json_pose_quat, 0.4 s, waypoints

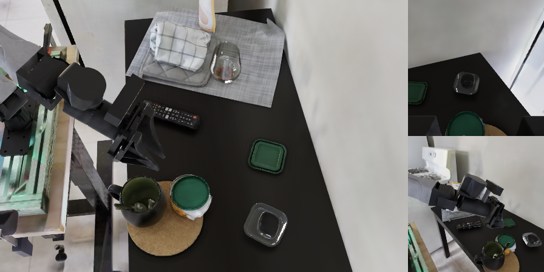R 383 -243 220, 81 -41 -42, -41 -91 9, 27. Camera 448 -585 880, 4 51 -86, 100 -8 0
{"arm": {"position": [0.383, -0.243, 0.220], "rotation": [0.152, 0.829, -0.152, 0.516], "gripper": 0.027}}

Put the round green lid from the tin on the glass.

{"arm": {"position": [0.455, -0.211, 0.120], "rotation": [0.195, 0.807, -0.208, 0.517]}}
